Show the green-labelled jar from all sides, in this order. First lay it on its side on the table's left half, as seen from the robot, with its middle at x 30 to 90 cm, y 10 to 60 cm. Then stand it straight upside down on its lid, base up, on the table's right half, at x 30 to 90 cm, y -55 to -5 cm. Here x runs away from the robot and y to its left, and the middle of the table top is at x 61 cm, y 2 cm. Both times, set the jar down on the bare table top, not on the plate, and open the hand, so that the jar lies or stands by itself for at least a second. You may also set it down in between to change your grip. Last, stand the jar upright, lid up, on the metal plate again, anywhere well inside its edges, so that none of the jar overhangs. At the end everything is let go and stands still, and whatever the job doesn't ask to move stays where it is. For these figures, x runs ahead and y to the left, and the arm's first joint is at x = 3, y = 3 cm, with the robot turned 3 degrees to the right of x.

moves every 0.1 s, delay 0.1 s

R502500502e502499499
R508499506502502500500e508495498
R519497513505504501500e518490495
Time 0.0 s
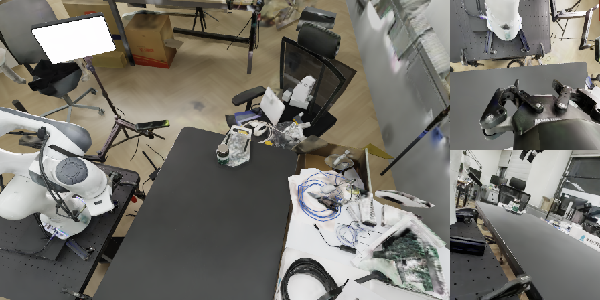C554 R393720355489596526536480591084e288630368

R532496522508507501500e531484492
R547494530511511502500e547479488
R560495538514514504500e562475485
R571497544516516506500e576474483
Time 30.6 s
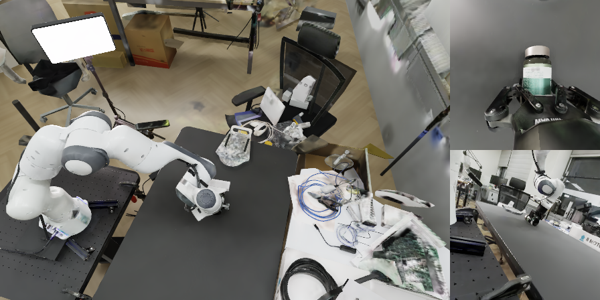C554 R485794379507594534598500482065e392657371

R499503500
R498503500
R499501500500500500519
R500499500500500500519
R500496500500500500519
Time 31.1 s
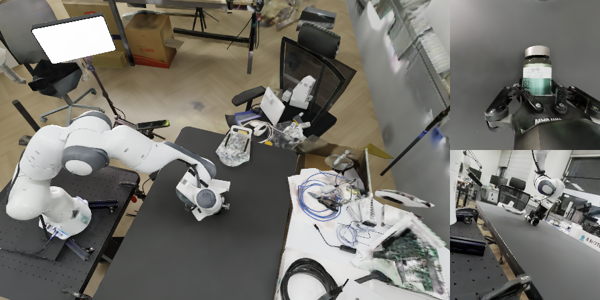C554 R485795379507594534598500482070e392657371

R500493500500500500513
R501483501497500501505
R501475502493500501500
R499469504486500503500
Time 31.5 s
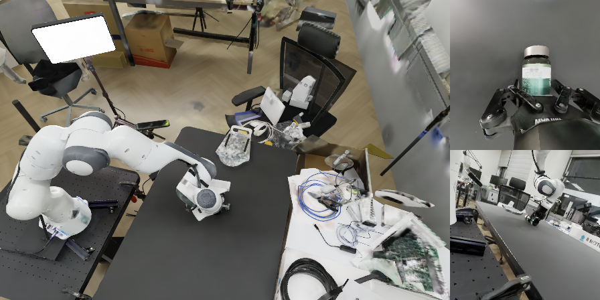C554 R486794379507594532598499481083e392657372

R497465506480500504500
R495467509477500505500
R494472509475500506500
R492479506474501507500
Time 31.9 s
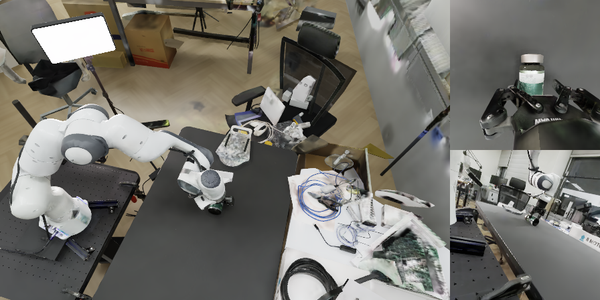C554 R488788382504599513598498482083e389655381

R493485502474501507500
R496493499473502507500
R498499497472502507500
R500506496472502506500
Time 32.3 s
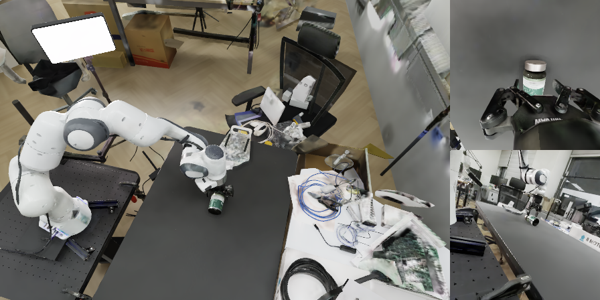C554 R486786385498599489598500482083e386658392

R502509496474501506500
R503506494480501504500
R504504492486501503500
R504501489491501502500
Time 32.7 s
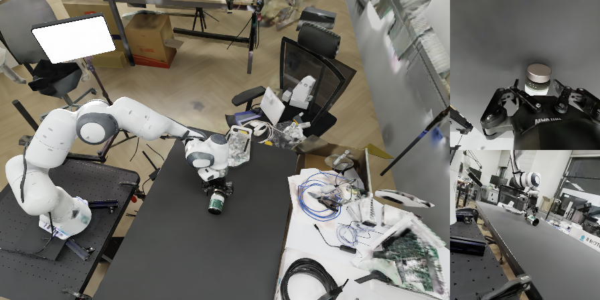C554 R486792387495596471598500482083e386666400

R502498488494501501500
R501494489495501501500
R500494492496501501500
R500495493497501501500
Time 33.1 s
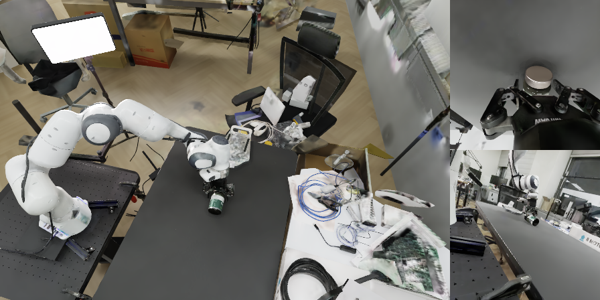C554 R486794386494595469598500483083e388670402

R500494494497501501500
R500494494497501501500
R500493494497502501500
R500492494
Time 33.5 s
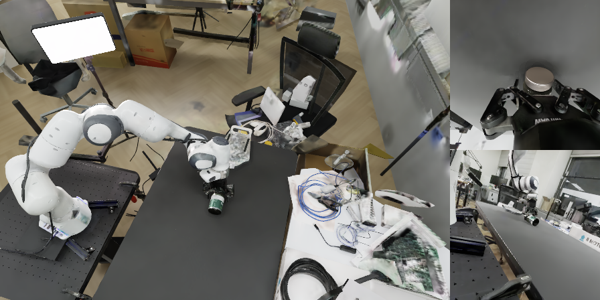C554 R486796386494595468598500483083e388671402

R500491494
R500490494
R500489494
R499489495
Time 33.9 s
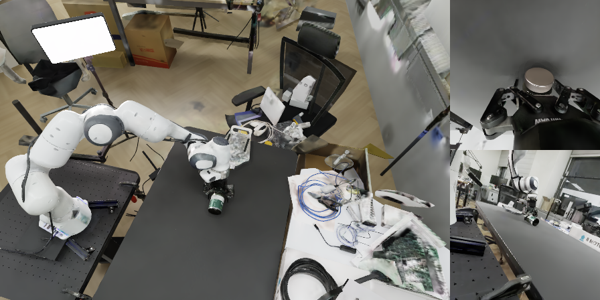C554 R487796385494594467598500482083e388672402

R498492496
R498494498
R497497500
R497497501
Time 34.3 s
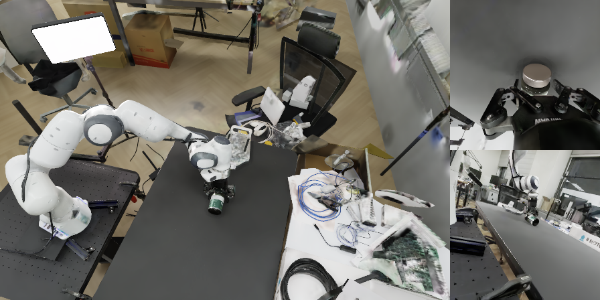C554 R487794384493594466598500481083e388671402

R497498501
R498498502
R497499501
R497499501
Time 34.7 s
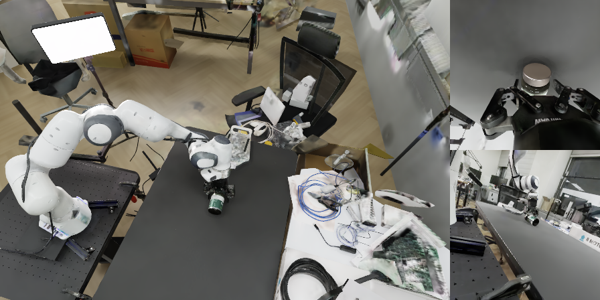C554 R487794384493594465598500481083e388671402

R497500501
R497501501
R497501501
R497501501
hold
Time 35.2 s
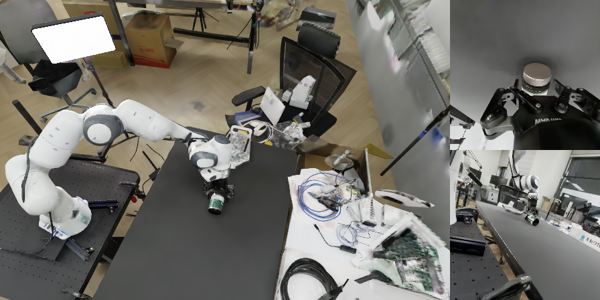C554 R486794384493594466598501481083e388671402

hold
hold
hold
hold
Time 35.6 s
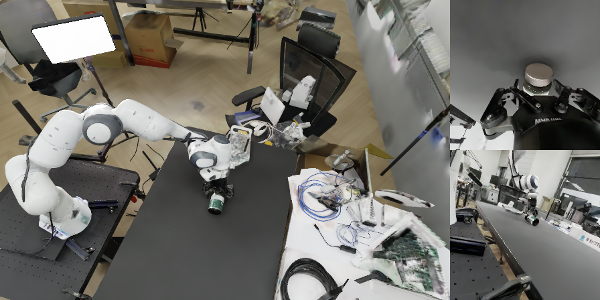C554 R486793385492594466598501481083e388670402

R502501499
R502501499
R502501499
R502500500501499499460
R502500500501499499460
R502500499501499499460
R501500500500499500468
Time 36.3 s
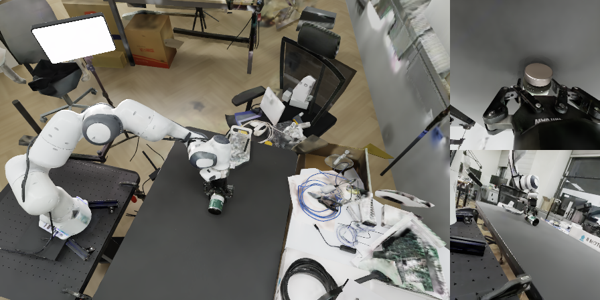C554 R486793385493594466598500481069e388670402

R500500500500499500475
R500500500500499500476
R501493501501500500476
R501485502
R504471512508500499490
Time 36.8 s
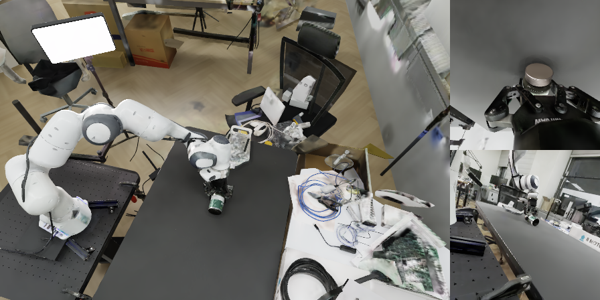C554 R486793385494594466598500481064e387669401

R505459521515500498490
R506457528520500497490
R506461533524501497490
R506469534525501497490
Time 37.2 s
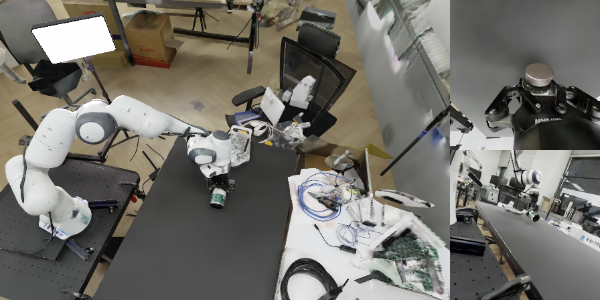C554 R489782391497598479598499481064e386662398

R506476535525501497490
R507482537526501496490
R508485538526501496490
R509486539527501495490
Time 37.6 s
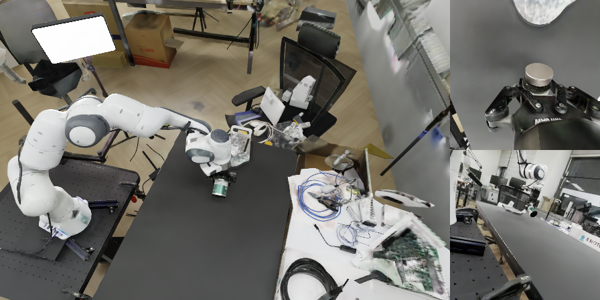C554 R492775402501600504598500481064e385656391

R510487538527502495490
R511488538527502495490
R511488538528502495490
R512490538528502495490
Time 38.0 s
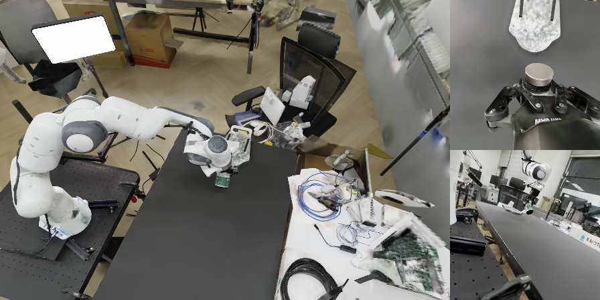C554 R494772413506596527598500480064e386654386

R513491538528502495490
R514492537528502494490
R515493538527502494490
R517495538527502494490
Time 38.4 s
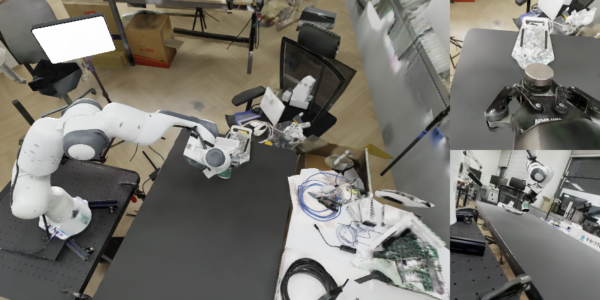C554 R497768426512583555598500479064e388654380

R518499538526502494490
R521502538526502495490
R524504538526502495490
R526505539525502495490
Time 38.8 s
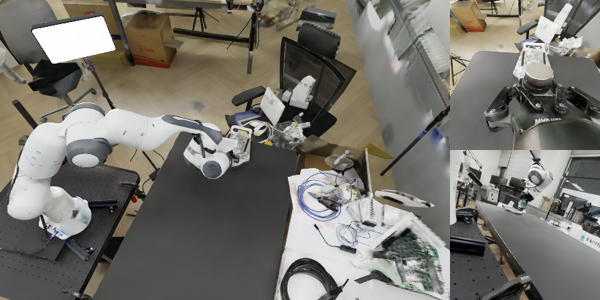C554 R499766438517567572598499478064e391657376

R527505540526502495490
R528507542526502495490
R528508542525502495490
R527509534521502496490
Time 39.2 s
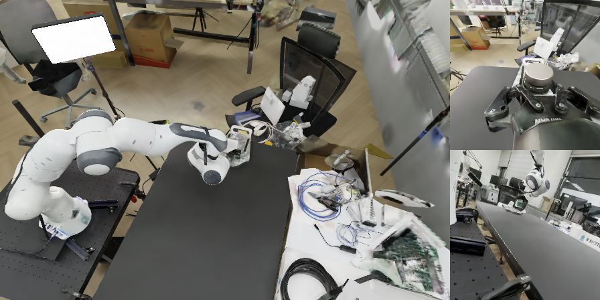C554 R501766449520551583597499477064e395663375

R526511528517502497490
R525511523514502498490
R522508515511502499490
R520509512508502499490
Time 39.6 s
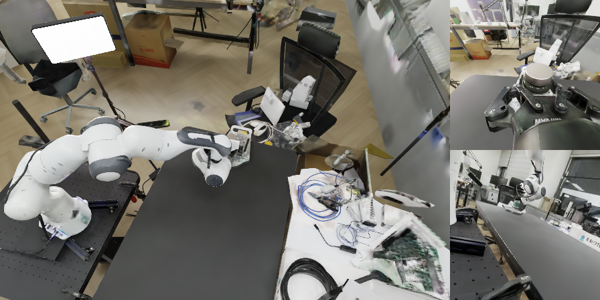C554 R504769458521540589597499477064e400671375

R518511509507502500490
R516510507506502500490
R515512505505502500490
R513513504505502500490
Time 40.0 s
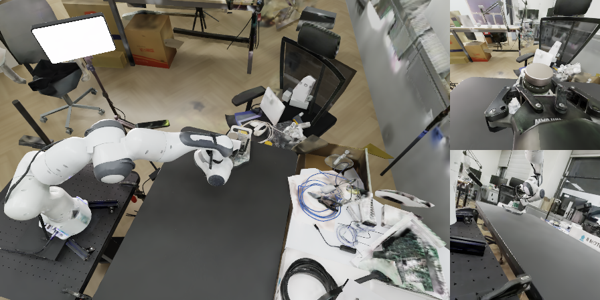C554 R506770460522538590597499477064e401675375

R512513503504502500490
R511514502504502500490
R511513502504502500490
R511513501504502500490
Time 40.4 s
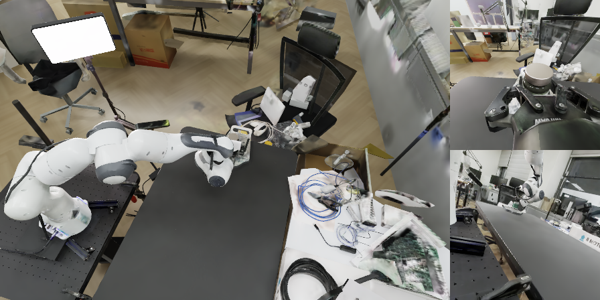C554 R506772461522538590597499477064e402677375

R511514501504502500490
R511514501504502501490
R511513501504502501490
R511512502504502500490
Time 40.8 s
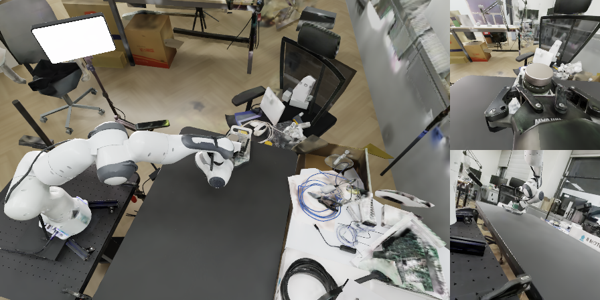C554 R507774461522538590597499477064e402678376

R510510502504502500490
R510508502504502500490
R510507502504502500490
R510507501504502500490
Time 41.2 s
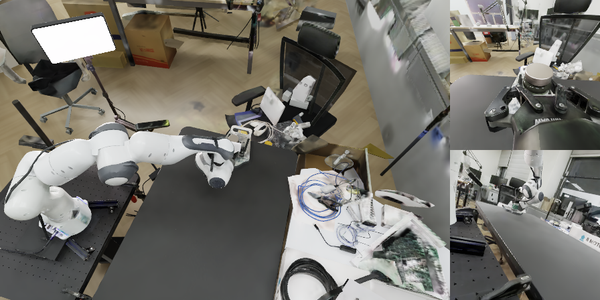C554 R507774461522537590597499477064e402680376

R510507501504502501490
R508507501503501500490
R506505500
R504504499
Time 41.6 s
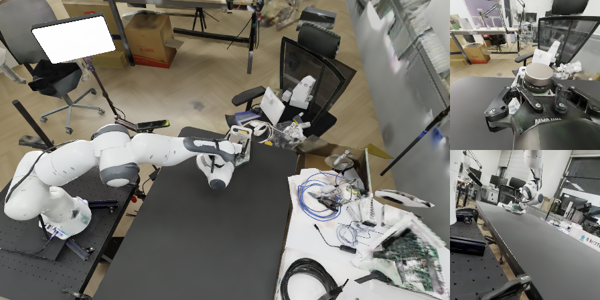C554 R508775461523535591597500476064e403682376

R502504499
R501504499
R500504499
R499504499
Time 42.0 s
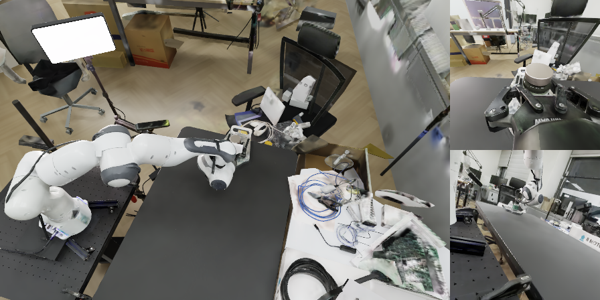C554 R509775462523534591597499476064e403683376

R499504498
R499504498
R500502499500500501520
R501500499500500500520
